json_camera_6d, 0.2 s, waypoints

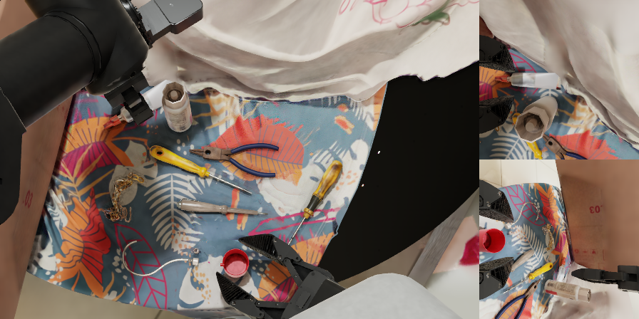R -9 135 1020, -75 -39 53, 56 -80 20, 49. L -152 -83 1073, 4 22 98, 56 81 -20, 34. Camera 1088, 0 -25 -97
{"right": {"position": [-0.009, 0.135, 1.020], "rotation": [-0.350, -0.451, -0.821, 0.558, -0.804, 0.204], "gripper": 0.049}, "left": {"position": [-0.152, -0.083, 1.073], "rotation": [0.829, -0.552, 0.086, 0.557, 0.805, -0.202], "gripper": 0.034}}

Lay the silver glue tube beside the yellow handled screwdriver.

{"right": {"position": [-0.009, 0.135, 1.019], "rotation": [-0.351, -0.452, -0.820, 0.558, -0.804, 0.204], "gripper": 0.050}, "left": {"position": [-0.154, -0.084, 1.074], "rotation": [0.830, -0.550, 0.089, 0.556, 0.806, -0.203], "gripper": 0.033}}
